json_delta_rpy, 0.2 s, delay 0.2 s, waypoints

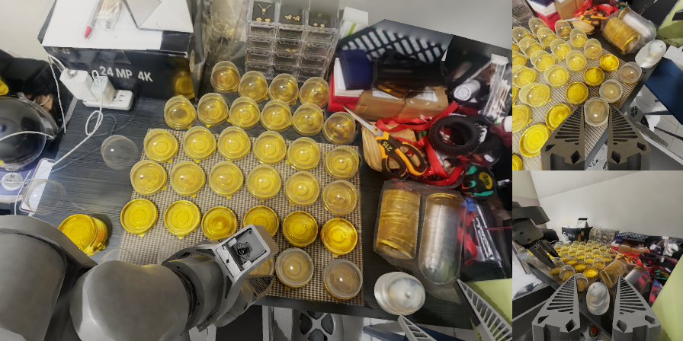R 360 -283 111, 82 42 -38, 46 -89 -1, 92. L 427 -26 52, 23 -35 -91, -83 -56 0, 57. Camera 365 -18 611, 38 -2 -93, 0 -100 2

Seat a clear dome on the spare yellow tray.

{"right": {"position": {"x": 0.2, "y": -0.1, "z": -0.1}, "rotation": {"roll": -0.1, "pitch": 0.1, "yaw": 0.0}}, "left": {"position": {"x": -0.1, "y": -0.3, "z": -1.9}, "rotation": {"roll": -0.1, "pitch": 0.0, "yaw": 0.1}, "grip": 0.48}}
